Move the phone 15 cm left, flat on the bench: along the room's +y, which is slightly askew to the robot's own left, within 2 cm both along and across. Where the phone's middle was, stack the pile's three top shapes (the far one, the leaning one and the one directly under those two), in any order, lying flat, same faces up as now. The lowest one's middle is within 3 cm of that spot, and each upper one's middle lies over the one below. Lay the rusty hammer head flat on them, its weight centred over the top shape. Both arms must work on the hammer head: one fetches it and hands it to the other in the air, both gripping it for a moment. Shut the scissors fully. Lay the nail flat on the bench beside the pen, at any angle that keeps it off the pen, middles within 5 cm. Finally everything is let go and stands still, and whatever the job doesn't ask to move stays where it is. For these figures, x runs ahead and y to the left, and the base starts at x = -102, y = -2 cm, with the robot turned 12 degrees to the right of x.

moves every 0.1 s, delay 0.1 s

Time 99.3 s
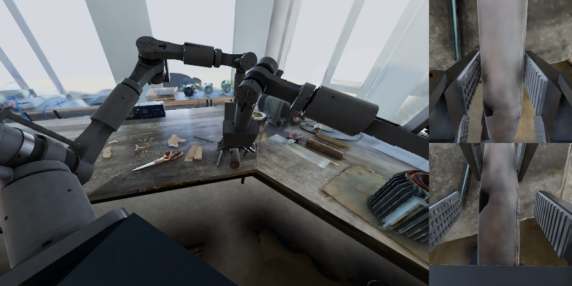C535 R519593362504587550600500493065e582529291 L520599373498598479600501491036e452509374 E529536

R500491494e503488498
R500490492e503486498
R500491494
R500492494
R500490492
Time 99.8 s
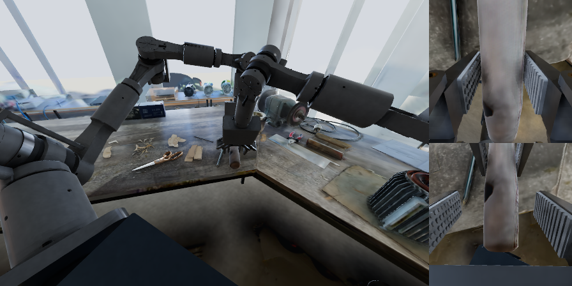C535 R519589359503587550600500493065e583524290 L520599373498598479600501491036e452509374 E529536

R500492493
R500491493
R500490492
R500492494
R500497497
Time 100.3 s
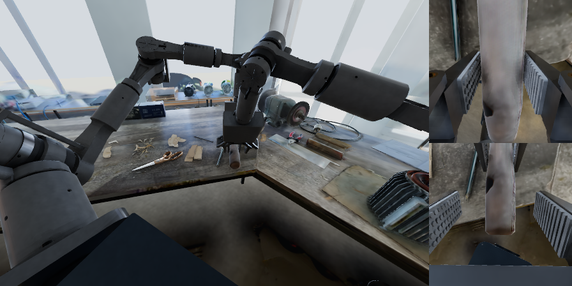C535 R519584355504587550600500493065e583521289 L520599373498598479600501491036e452509374 E529536

Re501494499
Re501495499
hold
hold
hold
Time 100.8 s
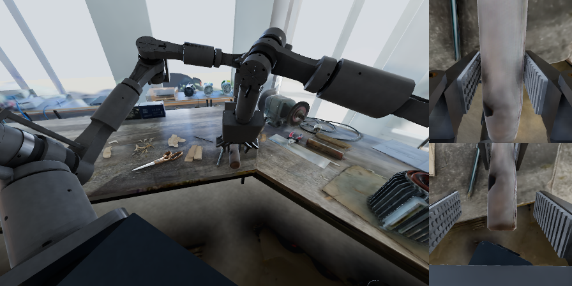C535 R518583354503587550600500493065e583519289 L520599373498598479600501491036e451509375 E529536

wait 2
L497499504e497500501
L489497514501498500490e488500504
L477494527501497499490e475500508
L463492539501496498490e462500512
L449491548502494498490e450501512
L436491553502492498490e441503511
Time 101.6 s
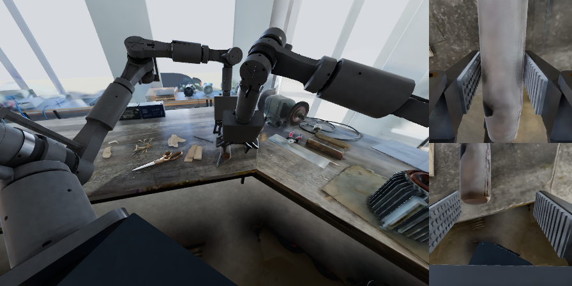C535 R518583354503587550600500493065e583519289 L508596386500598481600499496036e439509378 E529536

L423492554501492499490e433505508
L410494551501491499490e426508503
L399497545501489499490e420511497
L390501537501489499490e416513489
L385505526501489500490e417516481
